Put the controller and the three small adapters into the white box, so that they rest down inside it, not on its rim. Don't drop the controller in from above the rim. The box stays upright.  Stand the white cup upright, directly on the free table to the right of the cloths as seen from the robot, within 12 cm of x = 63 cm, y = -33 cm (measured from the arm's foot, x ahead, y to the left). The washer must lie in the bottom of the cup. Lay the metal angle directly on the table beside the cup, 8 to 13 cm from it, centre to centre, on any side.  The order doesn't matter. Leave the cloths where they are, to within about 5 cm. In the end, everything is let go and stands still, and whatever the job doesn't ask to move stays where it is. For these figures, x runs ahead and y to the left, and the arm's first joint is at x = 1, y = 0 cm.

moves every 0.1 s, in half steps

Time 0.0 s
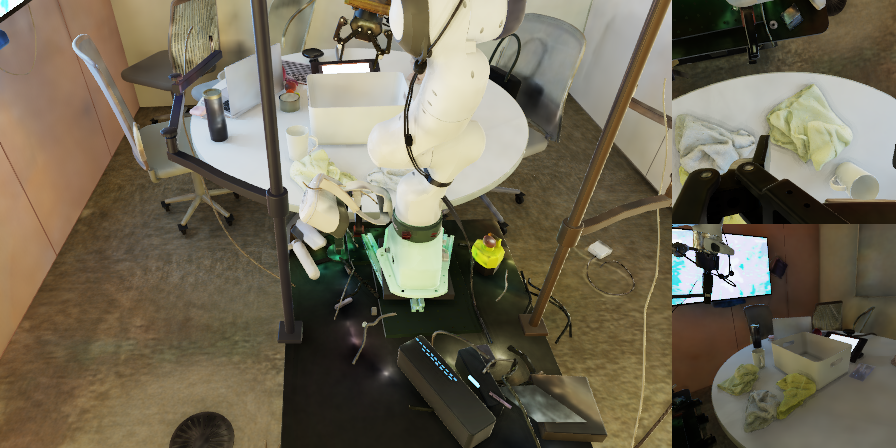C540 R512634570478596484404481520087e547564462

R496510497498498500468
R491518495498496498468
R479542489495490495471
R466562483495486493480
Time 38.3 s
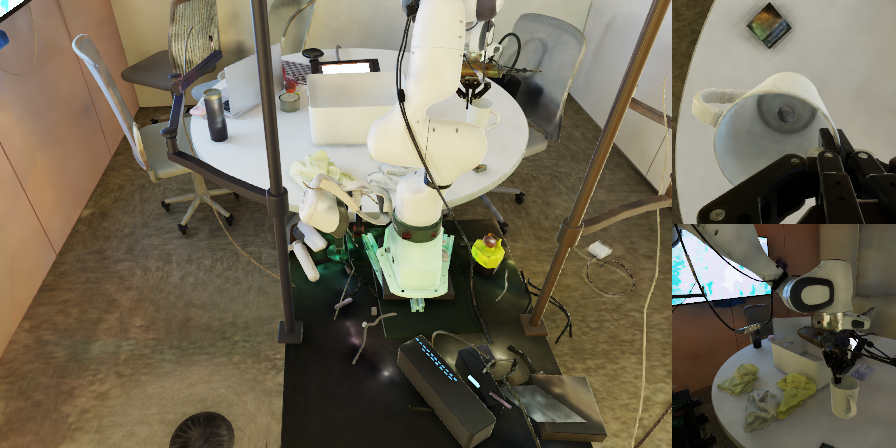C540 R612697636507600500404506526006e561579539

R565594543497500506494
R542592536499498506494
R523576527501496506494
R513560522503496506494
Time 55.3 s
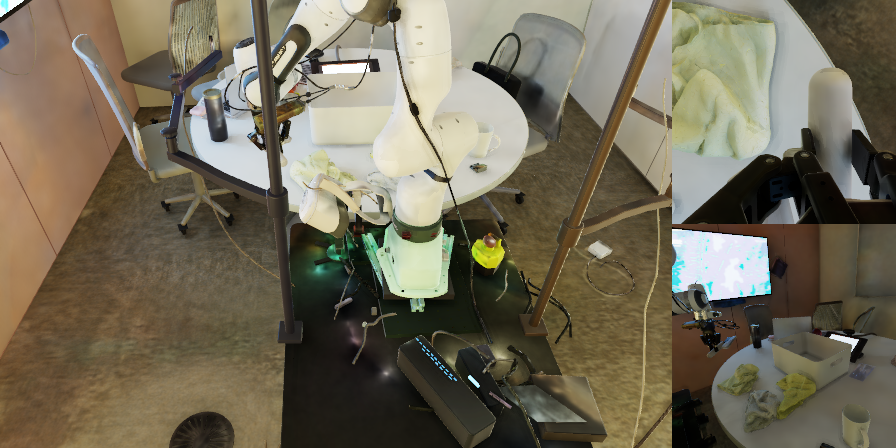C540 R454703580513599506418515445031e523570518

R554442697503436505490
R566448695504438501490
R576456696506440497490
R584464695507442493490
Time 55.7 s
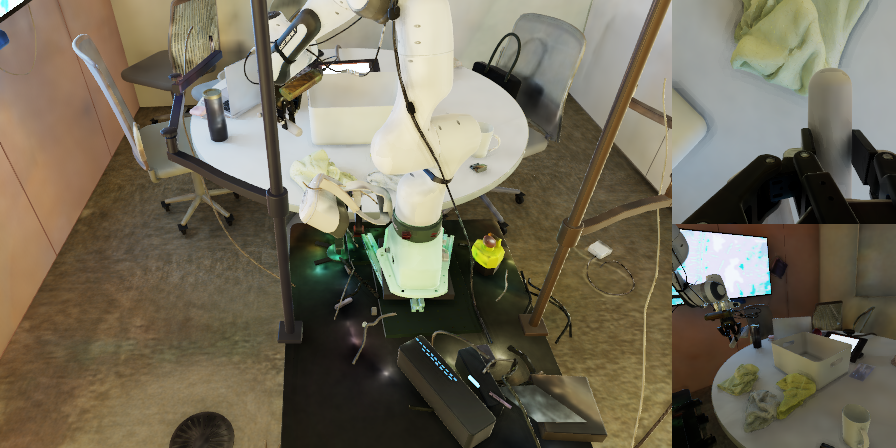C540 R464694606509599513436516425031e528570522

R591474694507442491490
R597480693508444489490
R603484694508446487490
R609488693508448487490
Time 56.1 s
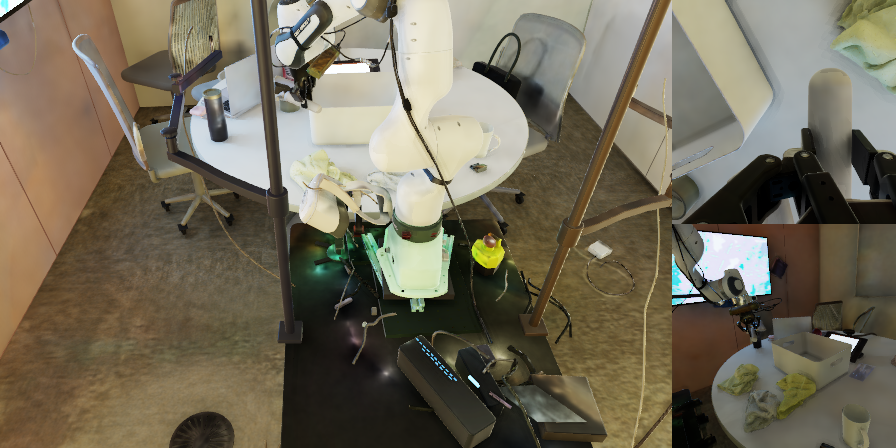C540 R476689628510598519455521413031e531572528

R613490691510450485490
R619492692510450483490
R623492690510452483490
R625494691510452483490
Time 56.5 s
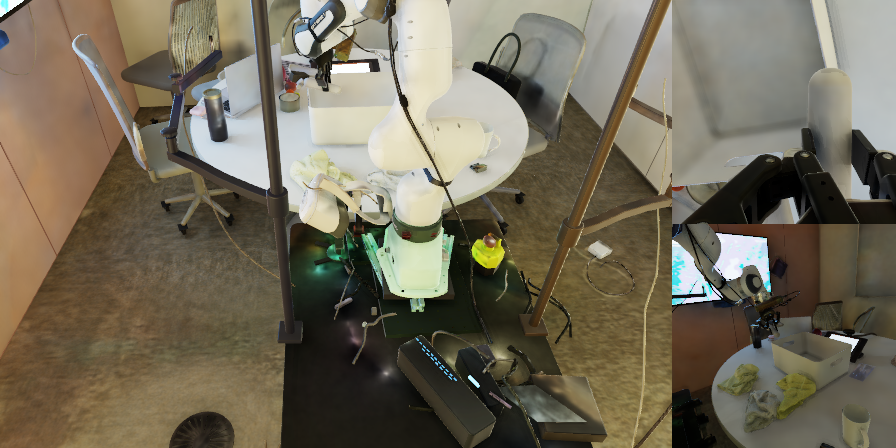C540 R494684655511595528479529407031e535578537

R627496691512452484490
R622514684512454484490
R619532678510458483490
R606564658508464485490
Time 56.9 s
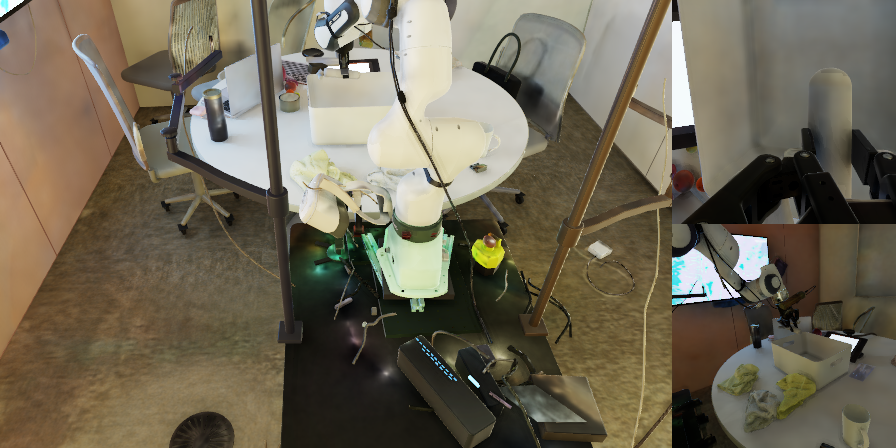C540 R511684677511593536501536407031e540586547

R593588644508468487490
R578616620508474489490
R569634602505480491490
R557648583505486493490
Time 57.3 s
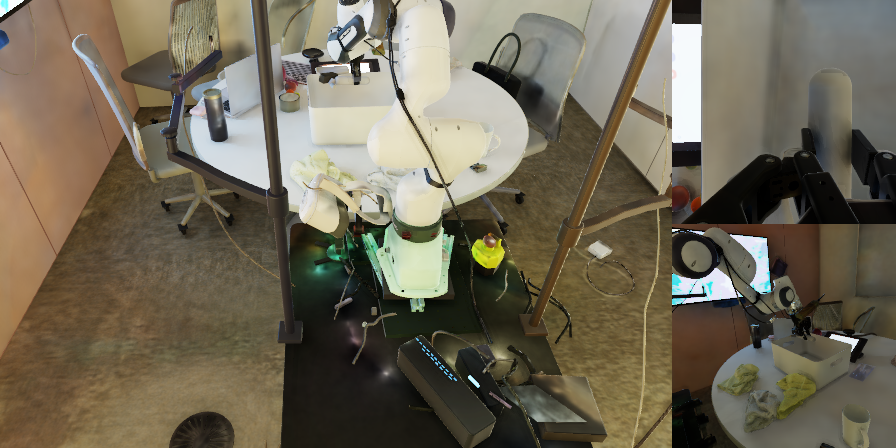C540 R520698690510592539512538408031e543600557

R551652570503490494490
R544646559503492494490
R542640550503494494490
R538618546505494495490
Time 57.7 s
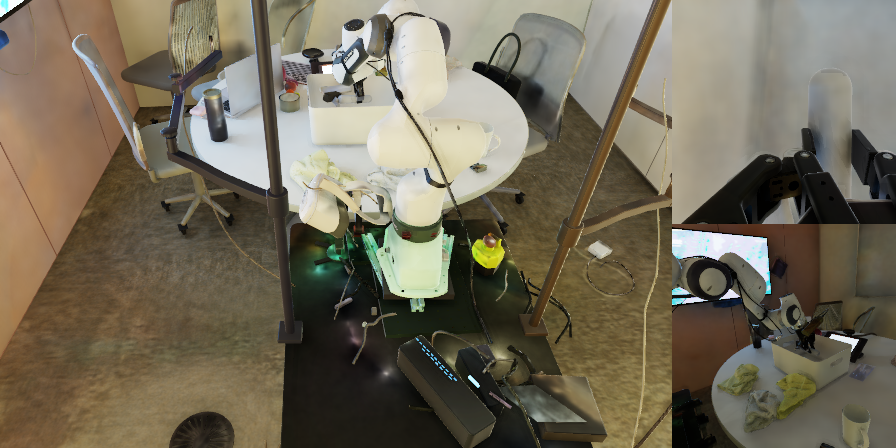C540 R523719695509592539514538408031e543613564

R535600541505496495490
R532578535503496494490
R530562532503496494490
R528552528503496494490
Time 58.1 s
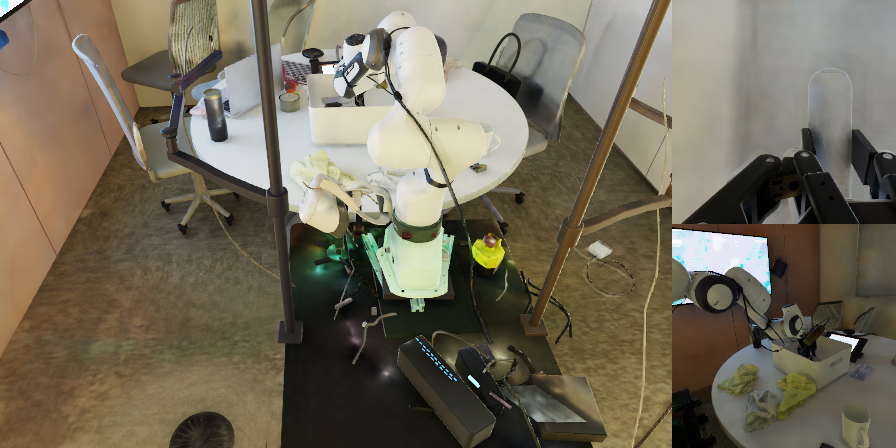C540 R523729696509592539513538408031e543622567

R529550526503496494490
R529546522503496494490
R530544520503496494490
R530536520503496492490
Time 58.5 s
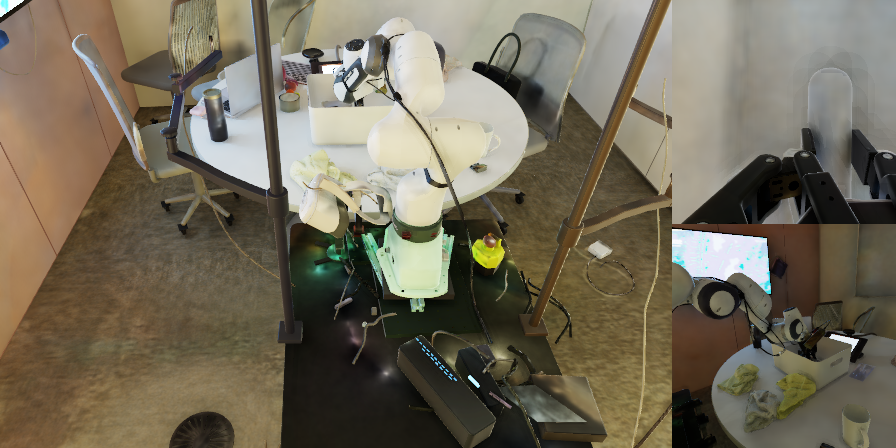C540 R523734697509592539513538408031e542626568

R530526518503496492490
R530520518503496492490
R530516518503496494490
R530514516503496494490
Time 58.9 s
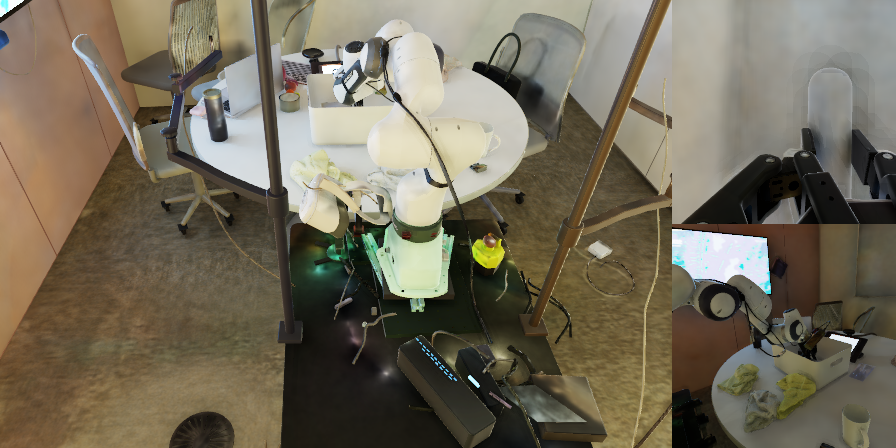C540 R523735698509591540514538409031e542628568

R532516515503496494490
R529516512501496494490
R519512509
R509506505
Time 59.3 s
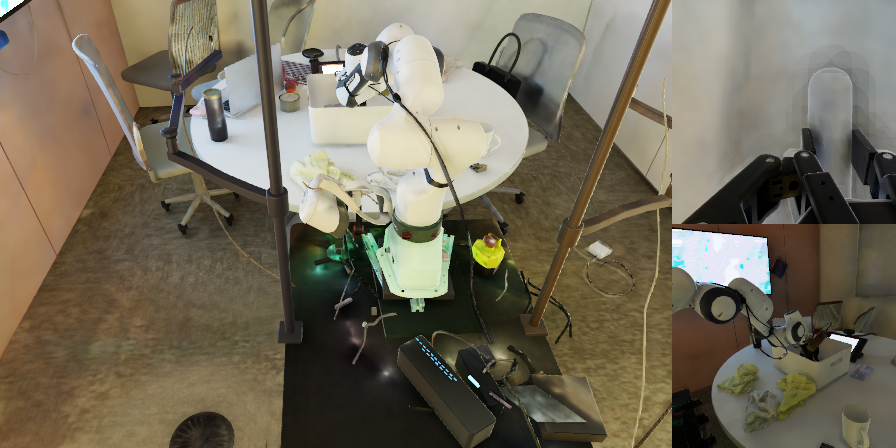C540 R527737699511591541516539409031e542630569

R501500504
R500496500
R498496498
R499498496
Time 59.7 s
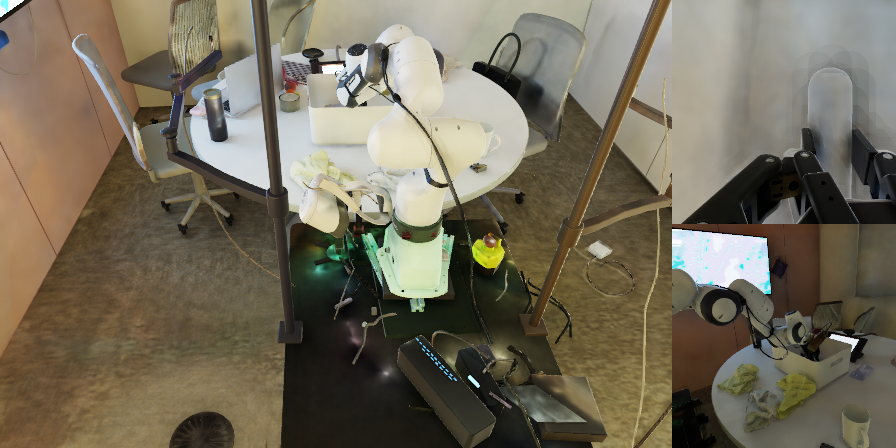C540 R527737700511590541517539410031e543631569

R499500494
R499500494
R499500494
R499500494
R499500494
R499500494
R501500496
R501500496
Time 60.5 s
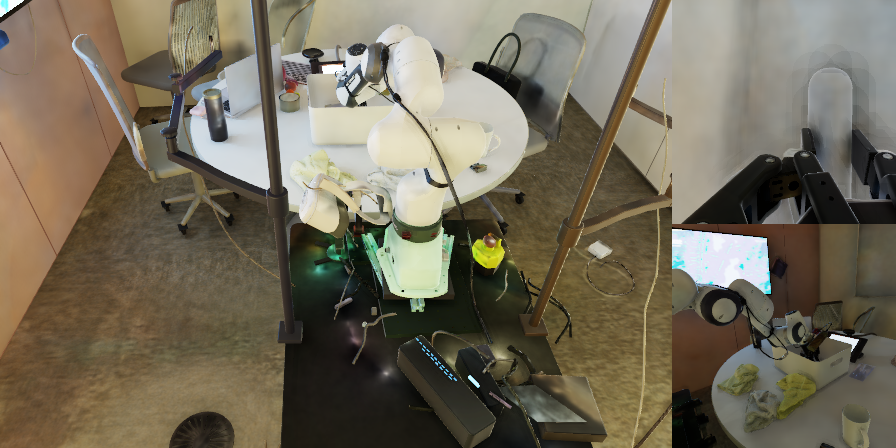C540 R527737700511591541517539409031e543631569

hold
hold
hold
R500498498500500500514
R500498498500500500514
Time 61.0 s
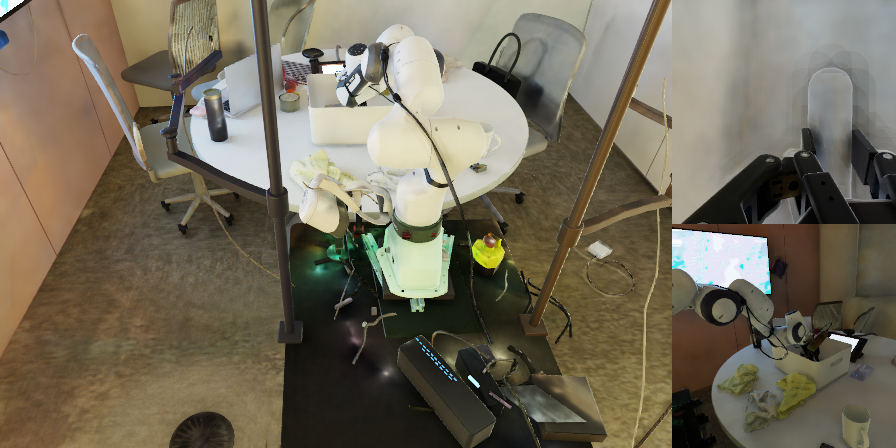C540 R527737700511591541517539409034e543631569

R500498498500500500514
R500498498500500500509
hold
R501502496
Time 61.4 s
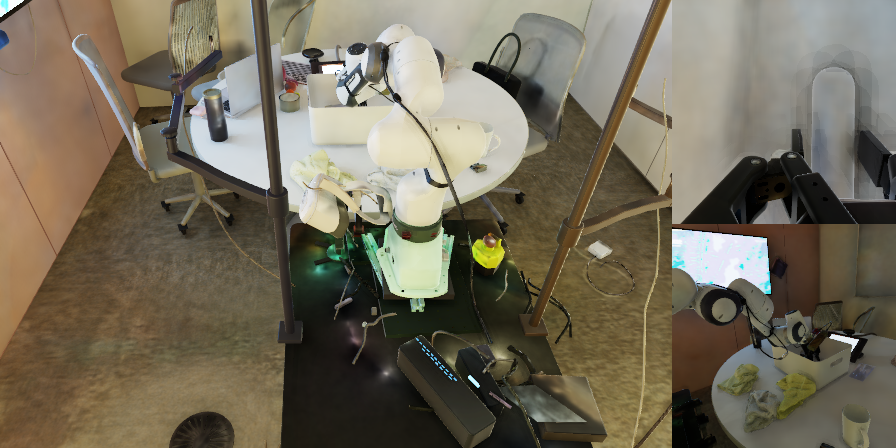C540 R527736700511591541517539409045e543631569

R501502496
hold
hold
hold
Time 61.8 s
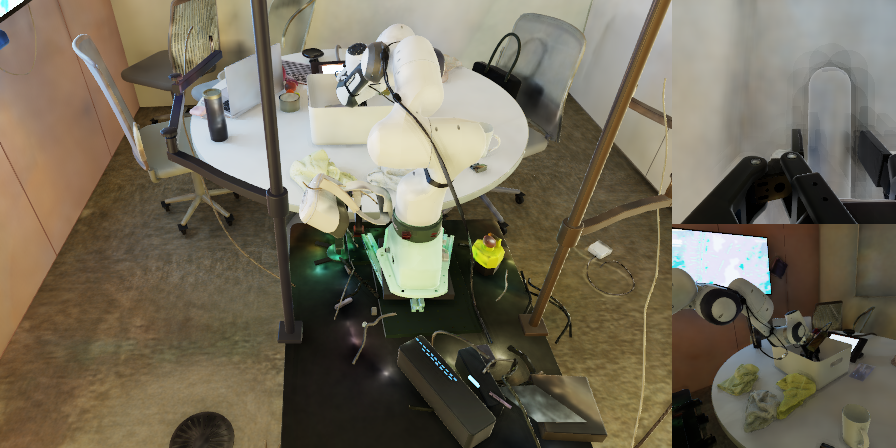C540 R527737699511591540517538409045e543631569

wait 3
R498490498
R497480495
R493448491
R490422485
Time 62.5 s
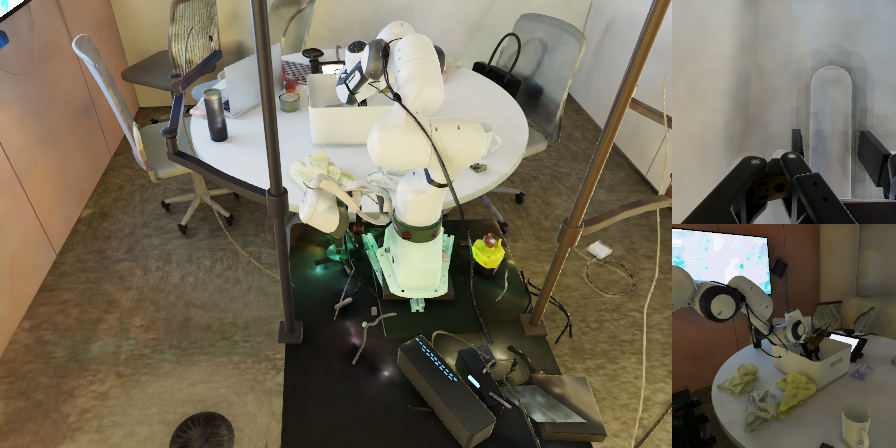C540 R526733699511591541517539409045e543627568

R485388476
R485364466
R485344449
R485334435494504497500
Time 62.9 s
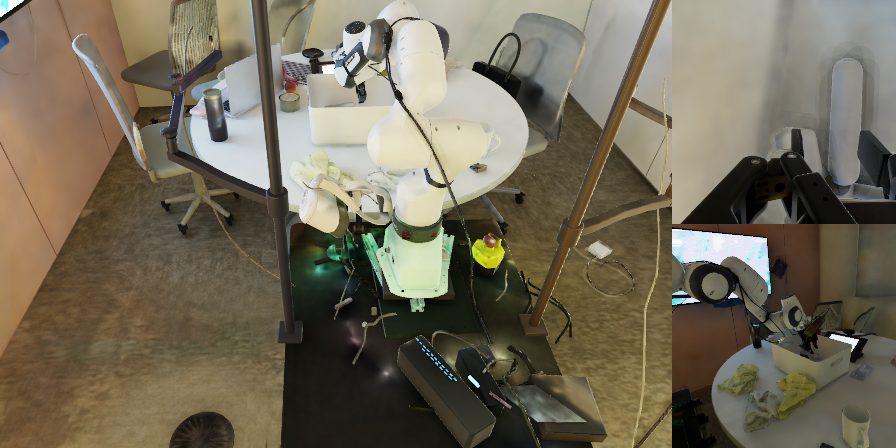C540 R524714698510590543519541411045e543613564

R484344411492506487487
R483358391489508480487
R479382360487510466489
R476398339484512455500
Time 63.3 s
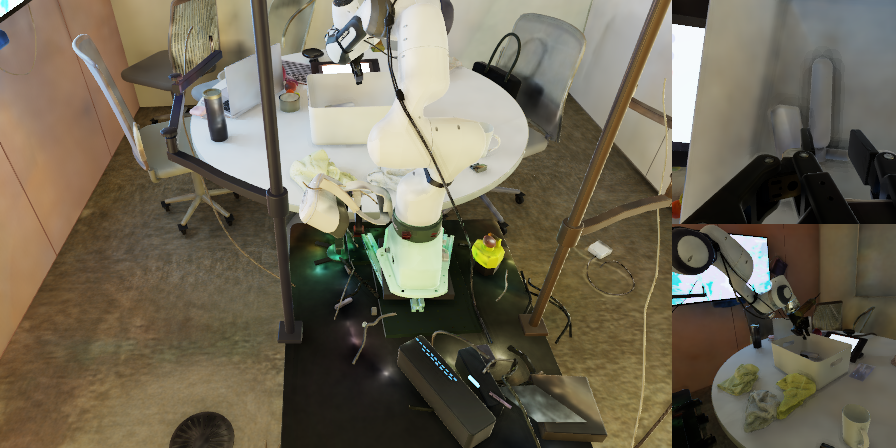C540 R521694687518590539522535409032e541596555

R477422313484512441500
R477436297483514431500
R480448289484510427500
R480454289486508427500
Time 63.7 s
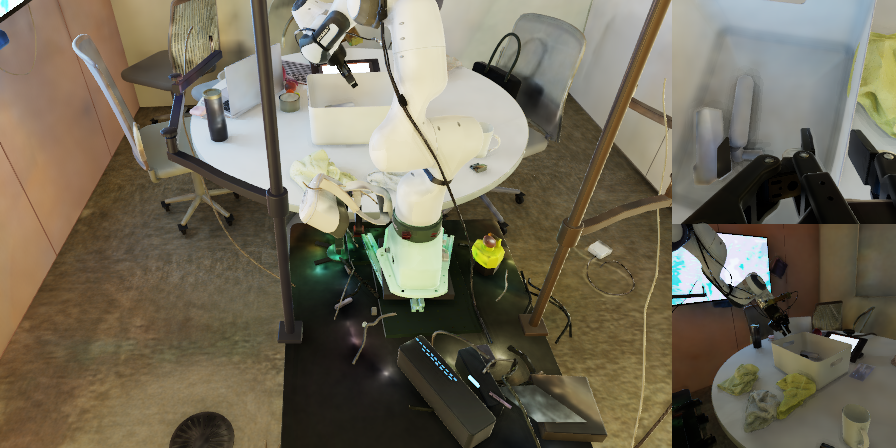C540 R515684654552581526529513405032e530581539

R484456294487502432500
R487454300489496436500
R489454303488490444500
R486452304489484450500
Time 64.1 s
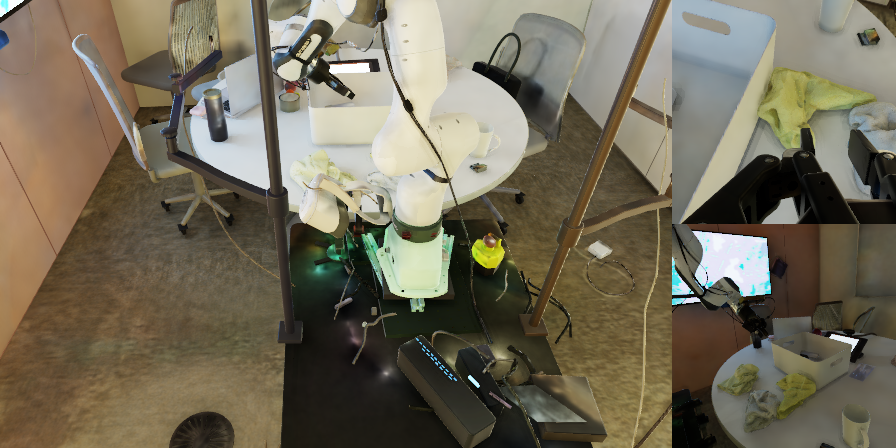C540 R512679623575562521533492406032e524574527

R487450302488476458500
R487446302487470462500
R489444301486464470500
R491442301483458475500
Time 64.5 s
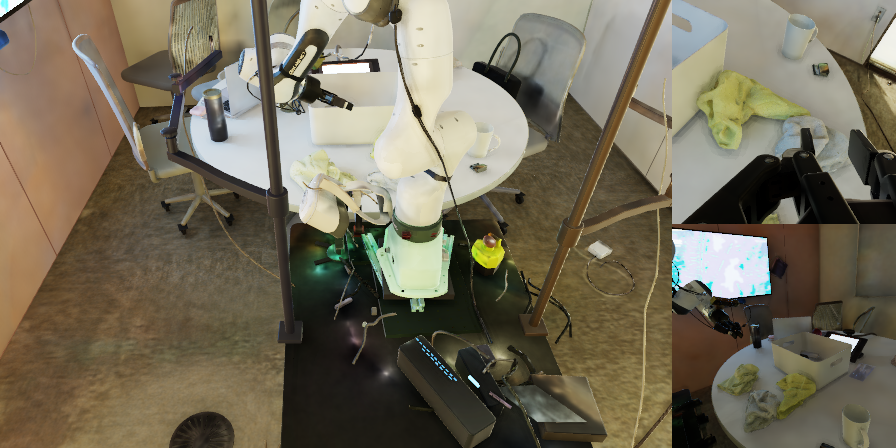C540 R509673593583548529544476413032e525567512

R493442297478452485500
R496442294475450493500
R498440292471446502500
R498440292469442508500
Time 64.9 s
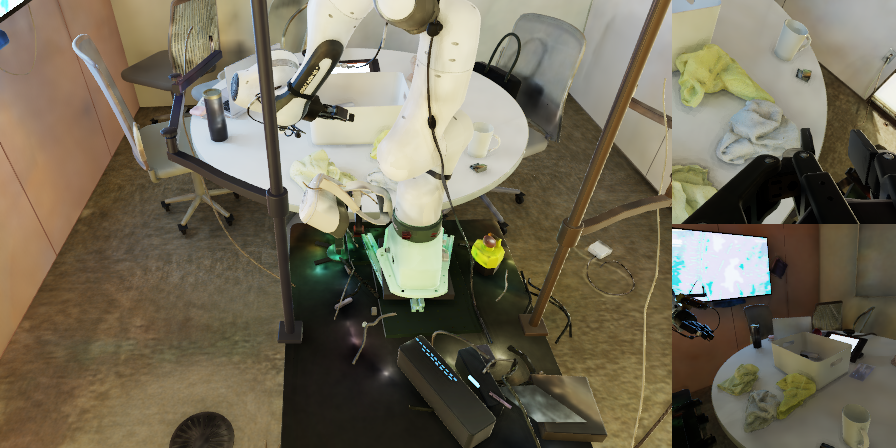C540 R508667563578546543561461431032e538562489

R498442294465436517500
R496444296463430523500
R496450296462428529500
R494454293461426533500
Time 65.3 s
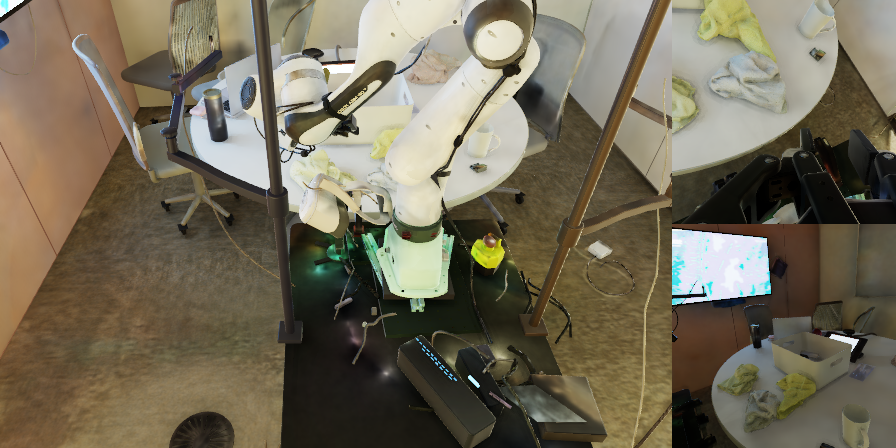C540 R509661532560558555580454460032e569567468

R495464289463428533500
R495474285461428533500
R497494284464434529500
R500508282466438526500
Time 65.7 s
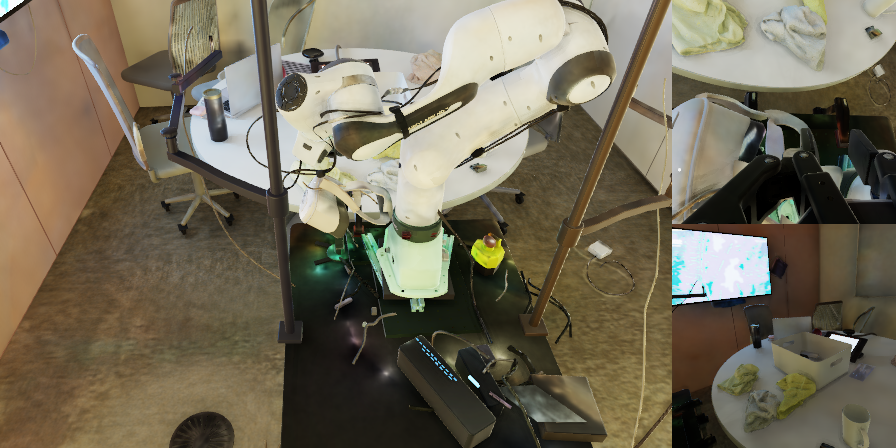C540 R510660502532573560593463495032e602584472

R504532293471450520500
R507550301477460517500
R510576322484478512500
R510596338490490511500
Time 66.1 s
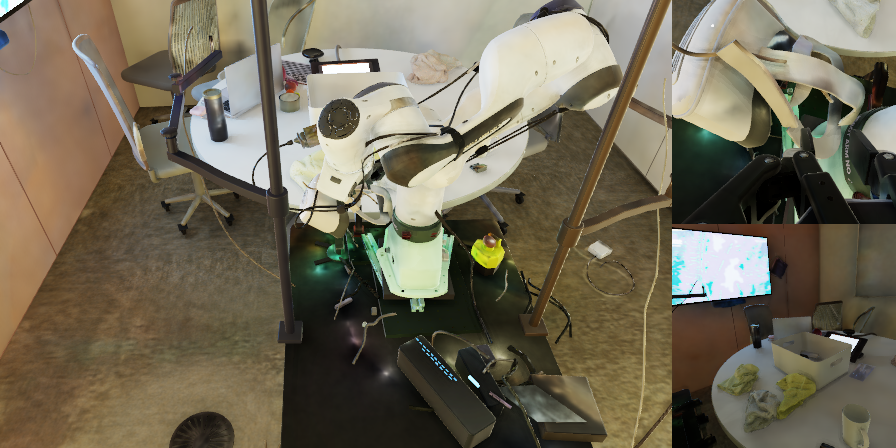C540 R512668478513580558595472516032e610590482

R515624349497502510500
R520646351499510508500
R526660356497514508500
R531664361493516507500
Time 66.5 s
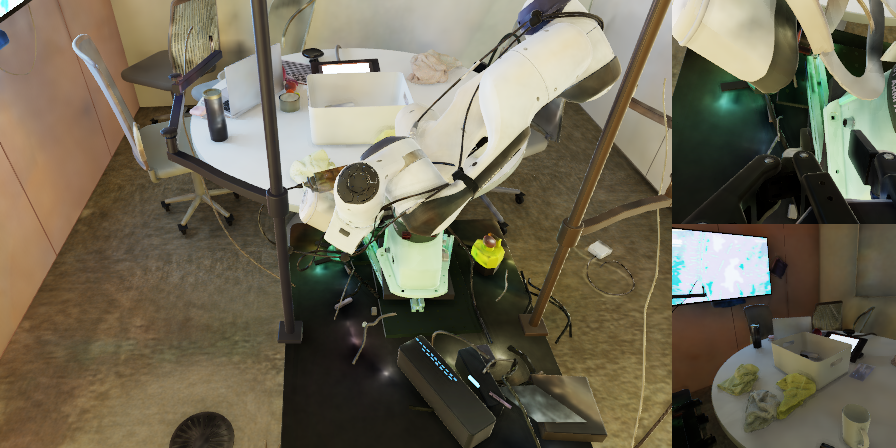C540 R513688465507579561597482513032e603583476

R534660369487514506500
R540652372483512508500
R543640379479510509500
R544632383474510511500
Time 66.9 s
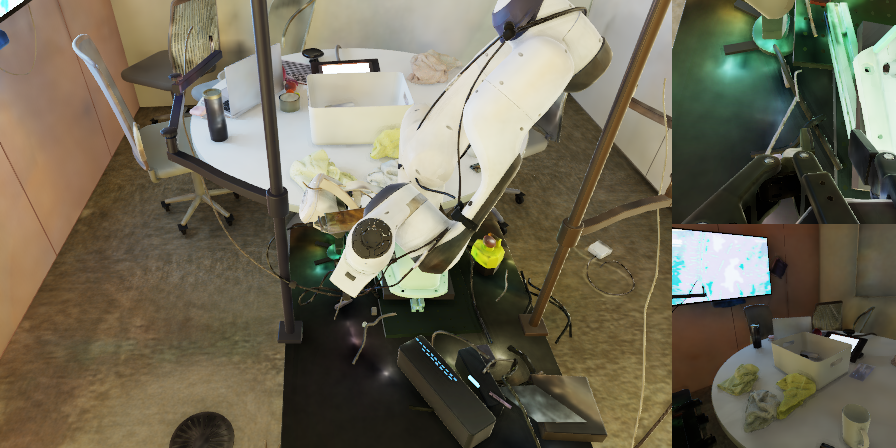C540 R514710458501579561599492510032e589576464

R543610393472508510500
R542594401472506510500
R536568412475506507500
R533550420477504505500
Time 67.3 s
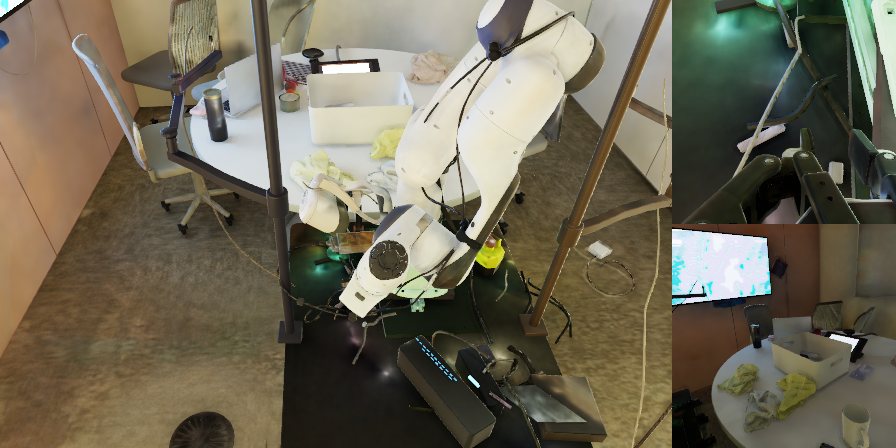C540 R516723454495582557600500509032e582575456

R529530423480504501500e489500490
R528518425482504498500e490496499
R524510425482504498500
R520506426484502498500
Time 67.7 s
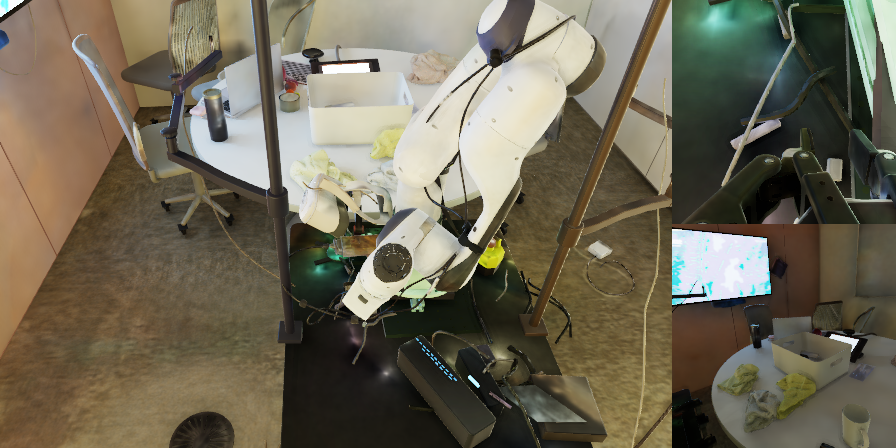C540 R517726454495583556600501508032e582576454

R518506426484502498500
R520506426484502498500
R519504434486502496500
R517502452490502497500
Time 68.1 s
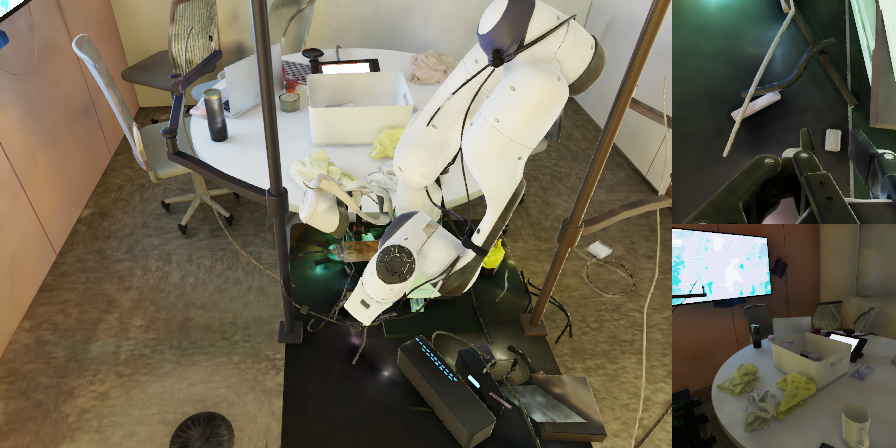C540 R518726447495586551600501508032e582576455

R514502474494502497500
R509500493
R506500503
R503500506
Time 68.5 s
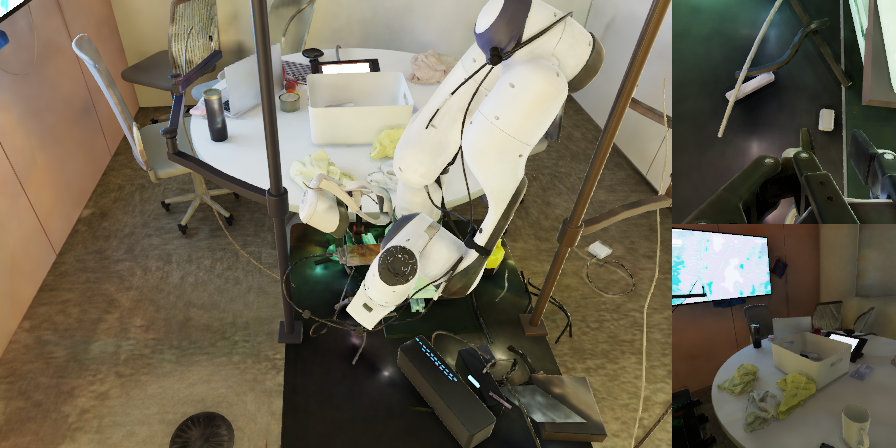C540 R519726444496587549600501507032e581575455

R499500508
R499500508
R497500508
R497500506
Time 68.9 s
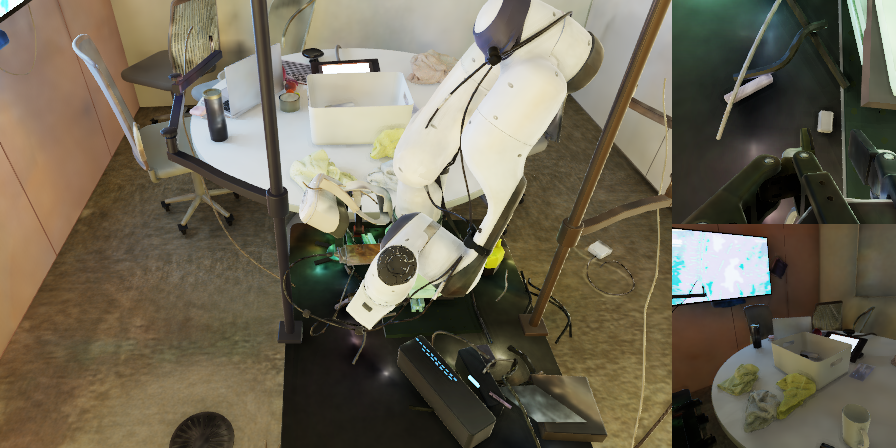C540 R520726445496587550600500507032e580575455

R497500504
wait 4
R499506504500504500500
R501512508500508500500
R504524515500514500500
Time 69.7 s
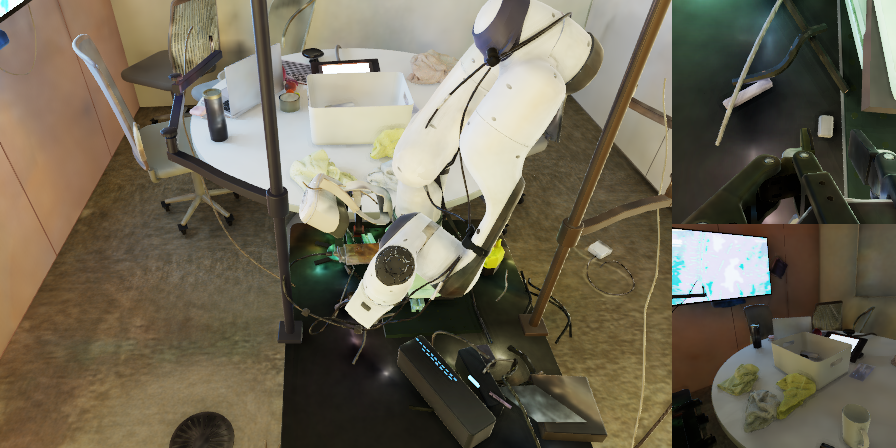C540 R519727445497586550600500506032e580575454

R507534519500518500500
R505540523500514500500
R503542523500508502500
R499536520
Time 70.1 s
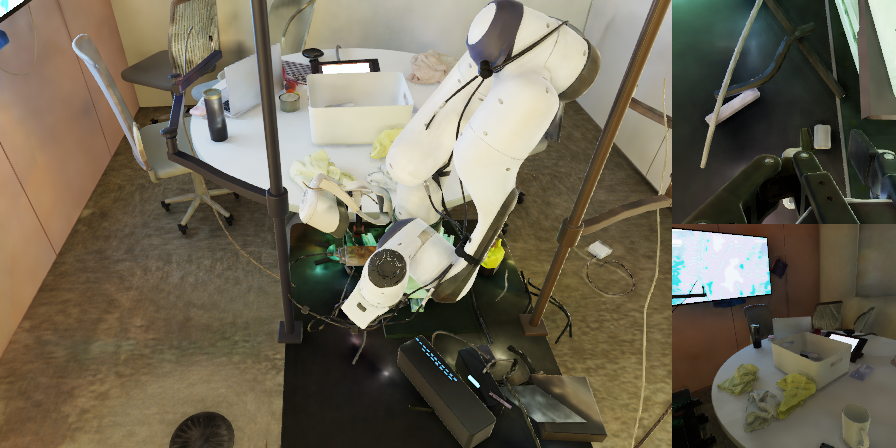C540 R521732449502587550600499498032e577577449

R498532518
R494524513
R490520513
R500500500500500500500
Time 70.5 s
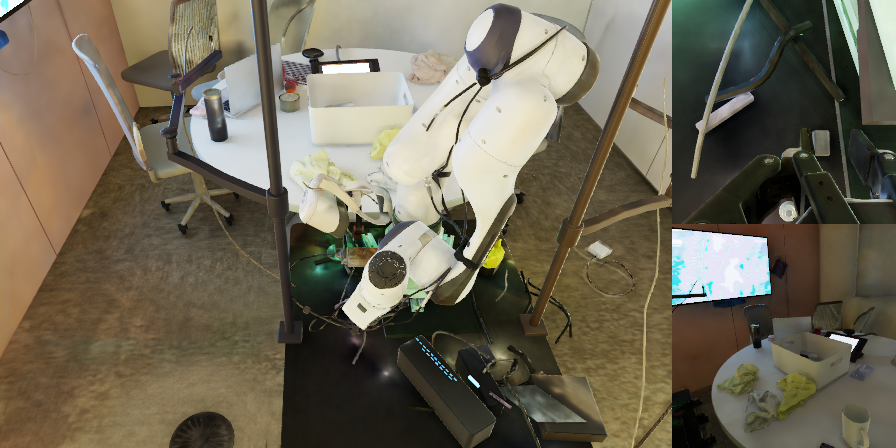C540 R522734450502587550600500497032e576578447

hold
R501492494
R501492494
R501492496500498500467
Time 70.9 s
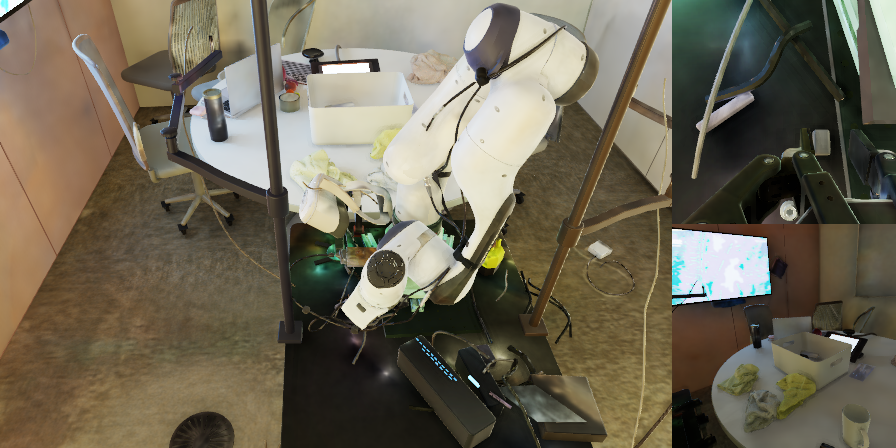C540 R521734450503587549600499496031e575577447

R501492496500498500467
R501492496502498500470
R500494498502498500479
R500494498502498500488
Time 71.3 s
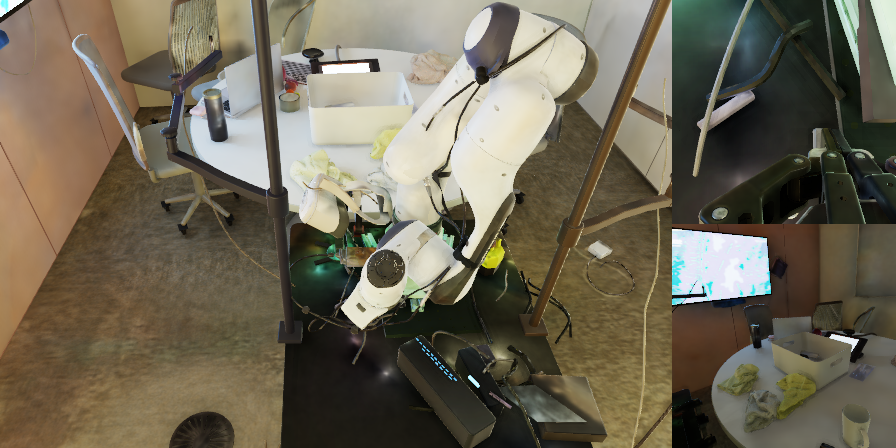C540 R521734449502587549600499497001e575577447

R502494498
R502496498
R504496501
hold
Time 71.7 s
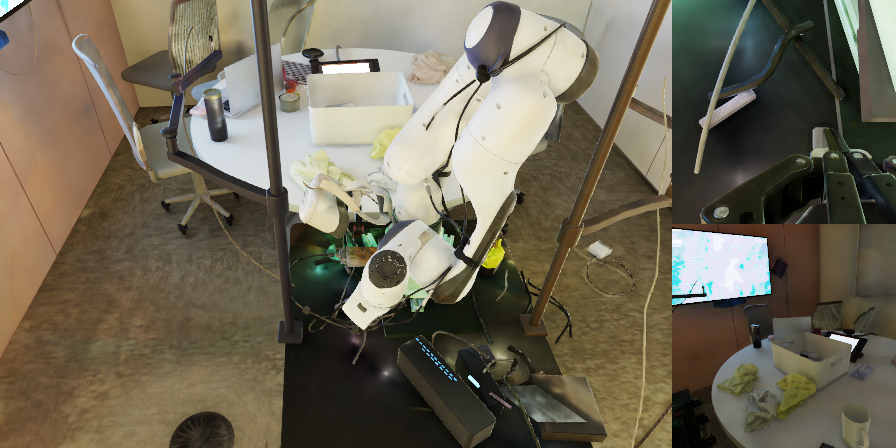C540 R521733449502587550600499497000e576577448

hold
hold
hold
hold
R498494498
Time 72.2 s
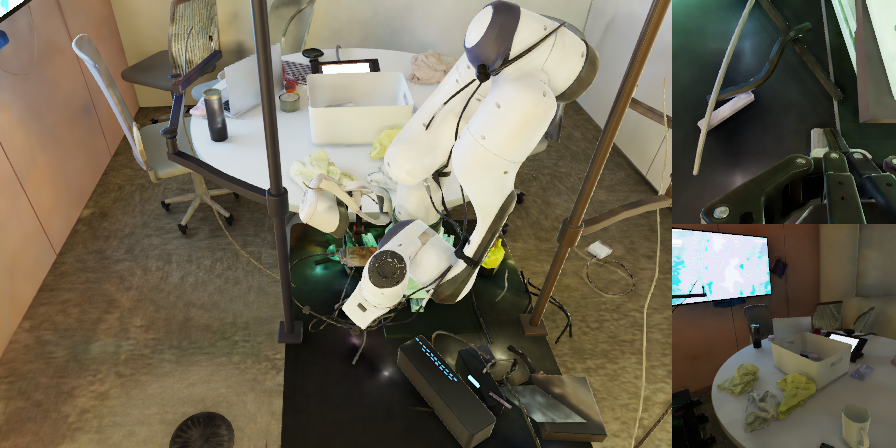C540 R521733449502587550600499497000e576577448

R499486496
R497480494497512504536
R499478492495522507536
R501484496494540513534
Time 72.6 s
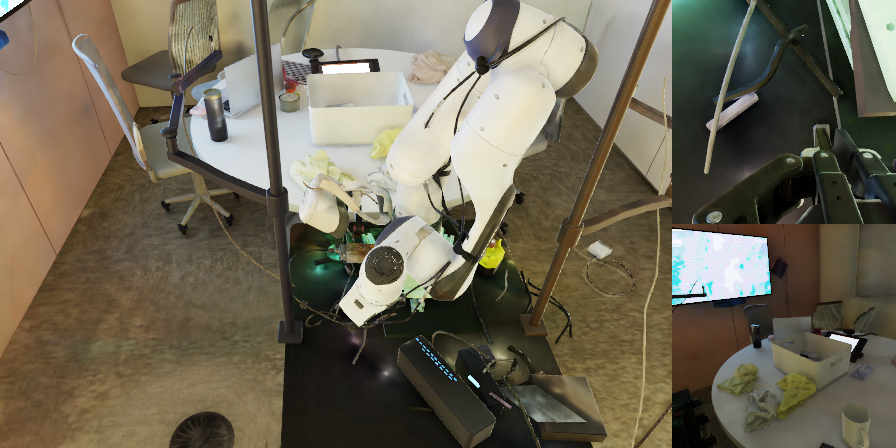C540 R521730448503587549599502490015e576575450

R502488502494554517525
R503494506493566521516
R503500506491574521507e515502506
R503502506491578519500
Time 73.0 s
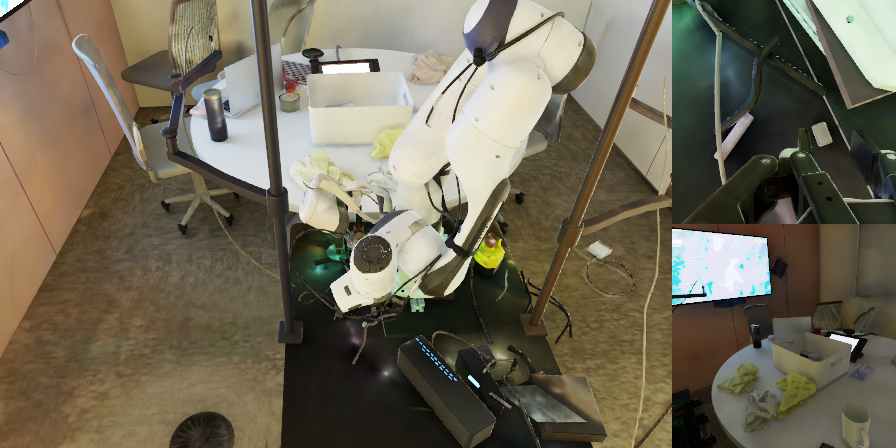C540 R521729448510589544591510459035e576574452

R501502506491578519500
R495502507493578519500
R493504507494578517500
R491504507496580516500
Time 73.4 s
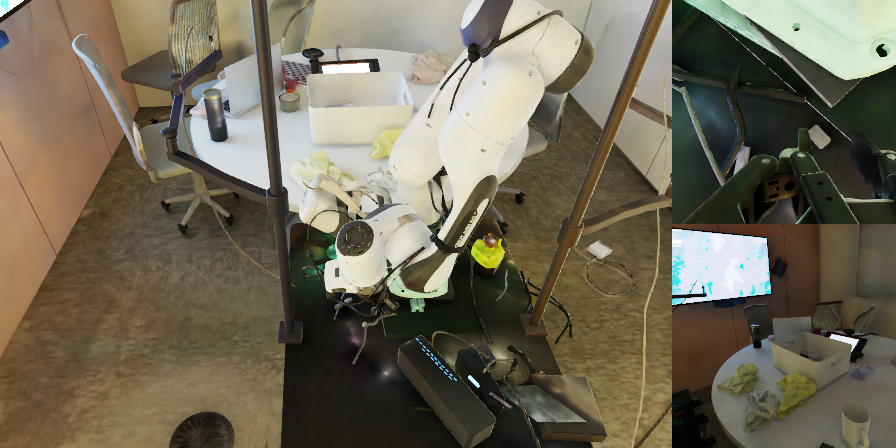C540 R522729448520592535567514427035e575574452

R489506507496580516500e512514484
R487506506496580512500e511516479
R485506508496580512500
R481506509497572510500
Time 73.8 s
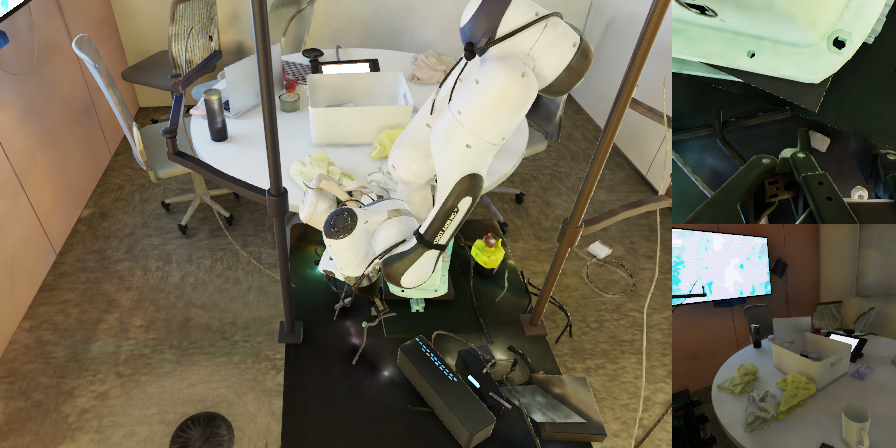C540 R522729448527593526537515408035e574574452

R481506509497564508500
R483506508497548506500
R485506506499536506500
R487506506499524506500e514516484
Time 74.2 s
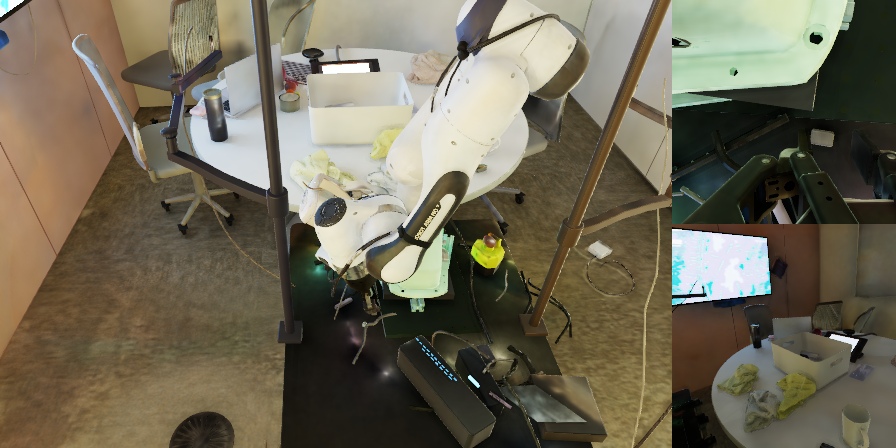C540 R521729448531594517510514402035e572574450

R489504505499514504500e518516484
R489504507499508504500
R487504508499504506500
R485504508499504506500
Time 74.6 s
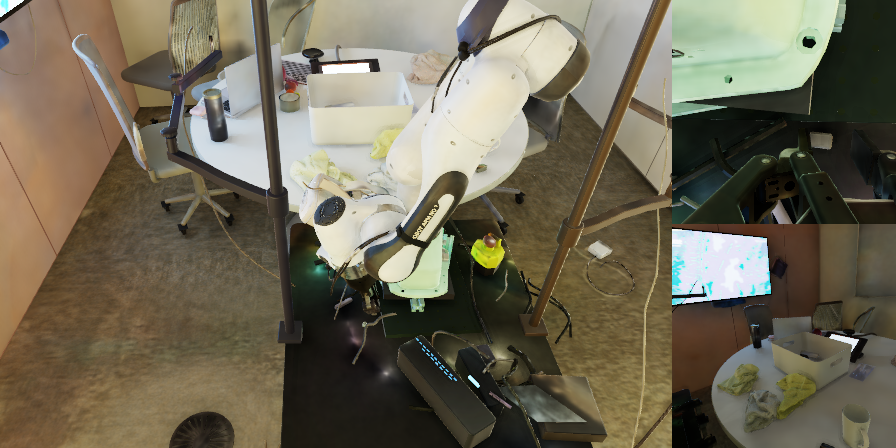C540 R522730448532594515506514401035e572574450

R487504508499504506500
R487504508
R491504507
R495502505
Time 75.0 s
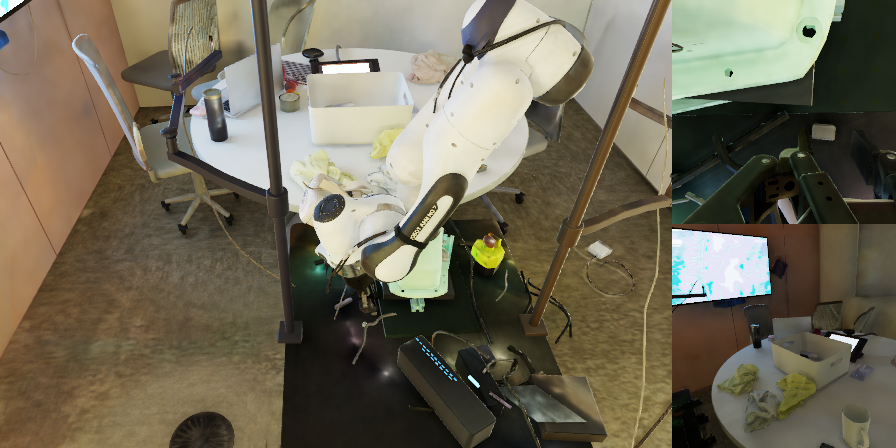C540 R520730448530594514503514401035e574575449

R499502504
hold
R504502501
R504502499
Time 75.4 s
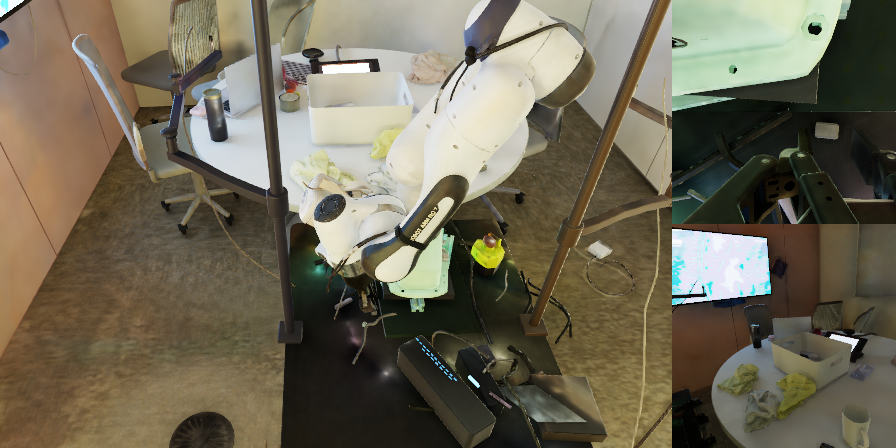C540 R520730449529594515504514401035e575576449

hold
hold
hold
hold
R500508498498500498500
